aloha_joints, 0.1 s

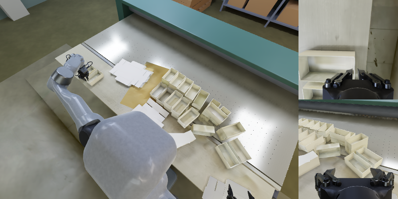R joints 43 -54 -65 124 56 -34 -52, 298 -442 260, 75 33 -57, 39 -92 -1, 89. L joints 98 12 -18 -45 -6 -36 42, 249 870 63, 4 18 -98, -100 -5 -5, 15. Camera 14 -103 1092, 39 34 -86, 67 -75 0
[1.716, 0.216, -0.308, -0.789, -0.111, -0.622, 0.724, 0.17, 0.744, -0.947, -1.129, 2.168, 0.979, -0.585, -0.906, 1.00]

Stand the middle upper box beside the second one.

[1.383, 0.300, -0.007, -0.924, -0.164, -0.593, 0.776, 0.28, 0.744, -0.947, -1.129, 2.168, 0.979, -0.585, -0.906, 1.00]
